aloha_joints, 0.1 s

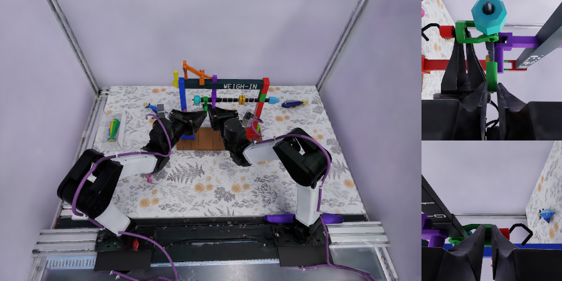R joints 41 111 54 56 31 91, 443 2 199, 98 17 -1, -1 2 -100, 10. L joints -30 89 39 49 2 -90, 376 40 236, 84 -54 -1, 1 -1 100, 12. Camera -199 42 899, 57 -4 -82, -3 -100 2
[-0.524, 1.553, 0.672, 0.858, 0.038, -1.566, 0.14, 0.711, 1.942, 0.947, 0.979, 0.538, 1.597, 0.11]

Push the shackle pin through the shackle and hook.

[-0.521, 1.558, 0.680, 0.856, 0.041, -1.561, 0.00, 0.711, 1.942, 0.947, 0.978, 0.538, 1.597, 0.00]
